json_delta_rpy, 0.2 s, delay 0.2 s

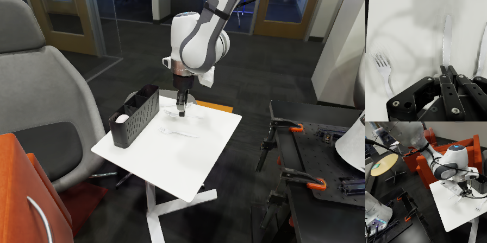R 518 -194 45, 0 2 -100, -3 100 2, 8. Camera 403 480 532, 13 -78 -61, -98 -18 2

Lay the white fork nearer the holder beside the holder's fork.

{"arm": {"position": {"x": -0.1, "y": 0.4, "z": -5.4}, "grip": 0.00}}
